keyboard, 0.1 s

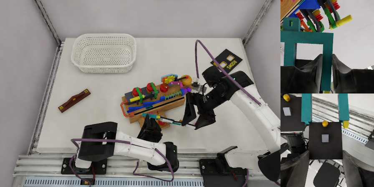R 183 739 297, -54 83 -12, 84 54 -4, 62. L 28 779 334, -19 35 92, -86 -51 2, 18. Camera 958, -1 86 50, 100 1 0

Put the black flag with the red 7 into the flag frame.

R> w3 x13 L> x14
